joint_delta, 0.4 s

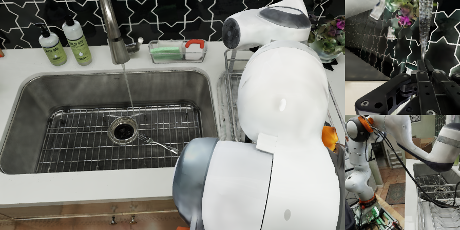R joints -44 19 -25 -96 -89 148 98, 266 -769 275, -23 -93 -27, 96 -18 -20, 5. Camera 129 -10 764, 36 -40 -84, -75 -66 -1

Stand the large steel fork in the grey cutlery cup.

R470543510534394534592495
